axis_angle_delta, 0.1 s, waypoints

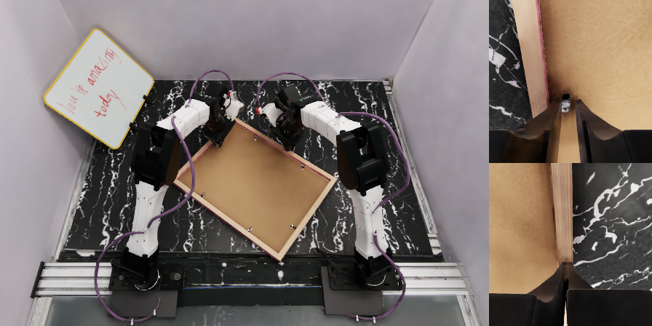R 426 -113 36, 20 24 -95, 79 -61 1, 0. L 455 121 26, 27 -22 -94, -61 -79 1, 15. Camera -189 33 957, 51 0 -86, 0 -100 0

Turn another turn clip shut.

right position: -0.2 0.0 -0.4; rotation: -0.02 1.00 0.02 1.0
left position: 0.0 0.1 0.0; rotation: 0.21 -0.23 -0.95 0.3; gripper: 0.2
